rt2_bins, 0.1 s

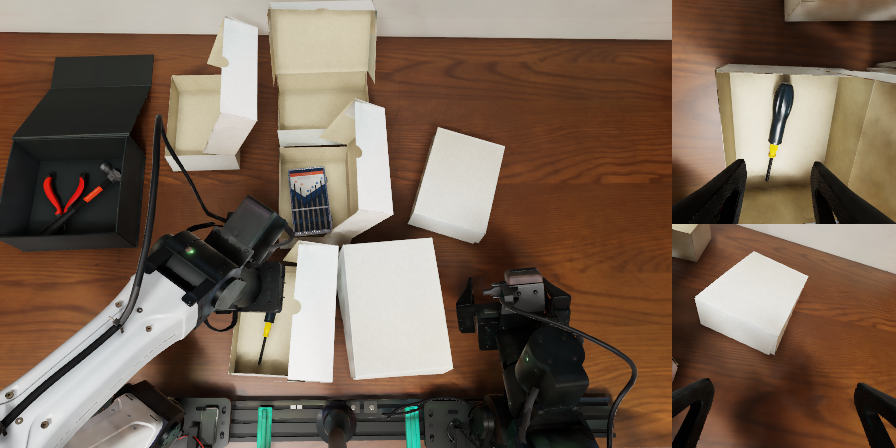R 203 -261 137, 88 -8 -48, 7 -95 29, 90. L 188 109 107, 7 -16 -98, -3 -99 16, 40. Camera 66 13 790, 33 -3 -94, 1 -100 3

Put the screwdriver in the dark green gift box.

0 128 128 128 128 128 128 0 128 128 128 128 128 128 143
